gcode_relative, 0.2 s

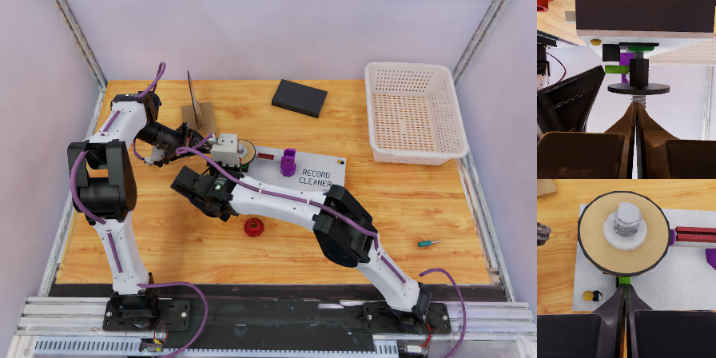R 336 105 128, 89 -18 -42, -15 -98 10, 0. L 387 173 148, 0 -73 -68, 100 -1 1, 0. Camera -171 17 974, 50 1 -87, 1 -100 0

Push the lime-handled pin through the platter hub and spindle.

T1 G91 G1 X-2.8 Y-1.0 Z-2.1 A-0.3 B-0.1 C-0.1 S0.0
